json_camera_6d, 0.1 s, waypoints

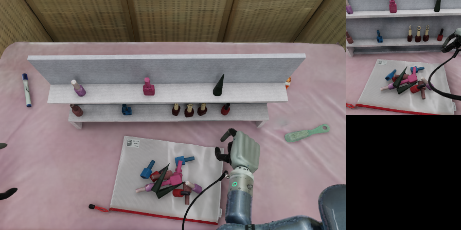R 140 89 760, -71 -22 67, 52 -81 28, 22, tips -27 96 110, -47 120 133, -43 80 86, -55 81 70, -70 83 57. L -403 135 623, 56 -17 81, -11 -98 -14, 101, tips 10 69 140, 18 160 137, 25 80 89, 38 82 73, 54 83 61. Camera 857, 0 -36 -93
{"right": {"position": [0.140, 0.089, 0.760], "rotation": [-0.480, -0.540, -0.691, 0.516, -0.811, 0.275], "gripper": 0.022, "thumb": [-0.027, 0.096, 0.110], "index": [-0.047, 0.120, 0.133], "middle": [-0.043, 0.080, 0.086], "ring": [-0.055, 0.081, 0.070], "little": [-0.070, 0.083, 0.057]}, "left": {"position": [-0.403, 0.135, 0.623], "rotation": [-0.823, 0.012, 0.568, -0.107, -0.985, -0.135], "gripper": 0.101, "thumb": [0.010, 0.069, 0.140], "index": [0.018, 0.160, 0.137], "middle": [0.025, 0.080, 0.089], "ring": [0.038, 0.082, 0.073], "little": [0.054, 0.083, 0.061]}}

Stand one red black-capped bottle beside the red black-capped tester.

{"right": {"position": [0.148, 0.129, 0.754], "rotation": [-0.669, -0.275, -0.691, 0.100, -0.954, 0.283], "gripper": 0.029, "thumb": [-0.026, 0.096, 0.110], "index": [-0.047, 0.120, 0.133], "middle": [-0.043, 0.080, 0.086], "ring": [-0.055, 0.081, 0.070], "little": [-0.070, 0.083, 0.057]}, "left": {"position": [-0.403, 0.135, 0.623], "rotation": [-0.823, 0.012, 0.568, -0.107, -0.985, -0.135], "gripper": 0.101, "thumb": [0.010, 0.069, 0.140], "index": [0.018, 0.160, 0.137], "middle": [0.025, 0.080, 0.089], "ring": [0.038, 0.082, 0.073], "little": [0.054, 0.083, 0.061]}}
